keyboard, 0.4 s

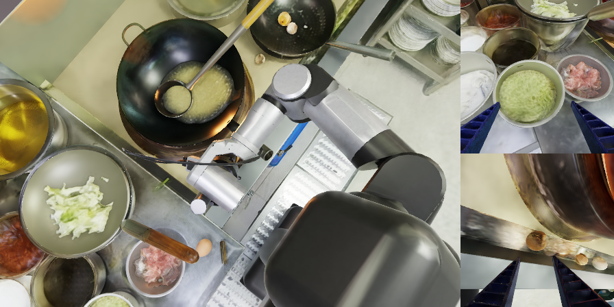R -2 928 172, 4 94 35, 15 -35 92, 50. L -273 807 -314, -42 59 69, 85 0 52, 103. Camera 981, 0 98 21, 100 0 0

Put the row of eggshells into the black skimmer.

R> d3 f6 w4 i1 q1 j1
